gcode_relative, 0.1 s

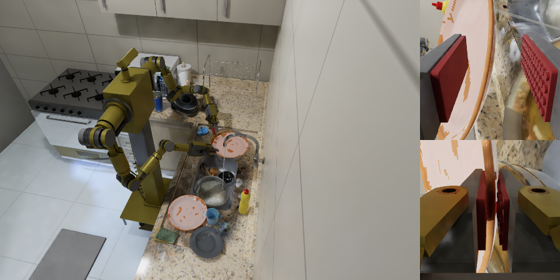R 556 -48 362, 73 50 -47, -37 -29 -88, 5. L 521 118 382, 39 -84 -38, -45 18 -88, 35. Camera 763 -1246 1634, -15 71 -69, 98 20 0

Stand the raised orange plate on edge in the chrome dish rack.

T1 G91 G1 X0.0 Y0.0 Z0.0 A0.0 B0.0 C0.0 S0.0
T2 G91 G1 X-0.5 Y0.0 Z-1.3 A0.0 B0.0 C0.0 S36.9
